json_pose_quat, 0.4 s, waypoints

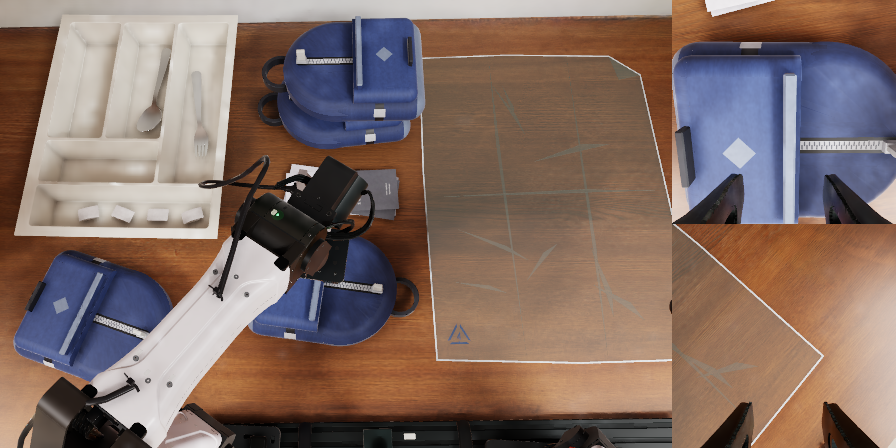R 184 -434 213, 35 -36 -87, -72 -70 0, 35. L 263 109 152, 20 -3 -98, -9 -100 1, 39. Camera 59 55 896, 32 3 -95, 5 -100 -2
{"right": {"position": [0.184, -0.434, 0.213], "rotation": [0.100, 0.889, -0.377, 0.238], "gripper": 0.035}, "left": {"position": [0.263, 0.109, 0.152], "rotation": [0.011, 0.994, -0.045, 0.099], "gripper": 0.039}}

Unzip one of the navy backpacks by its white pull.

{"right": {"position": [0.184, -0.433, 0.212], "rotation": [0.100, 0.891, -0.376, 0.236], "gripper": 0.034}, "left": {"position": [0.255, 0.106, 0.144], "rotation": [0.000, 0.996, -0.039, 0.086]}}
